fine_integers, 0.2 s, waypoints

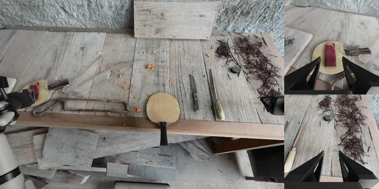R 615 -536 82, 71 5 -71, 6 -100 0, 42. L 609 525 75, 79 25 -56, 31 -95 1, 61. Base. Camera 319 -31 624, 48 4 -88, 5 -100 -2
61450,-53576,8150,-28759,-870,-11903,4197,60871,52494,7501,-26191,-4258,-14021,6107,0,0,0

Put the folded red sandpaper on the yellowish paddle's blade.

61450,-53576,8144,-28765,-874,-11895,4242,59696,52347,11116,-26057,-4235,-14124,6230,-4,0,6
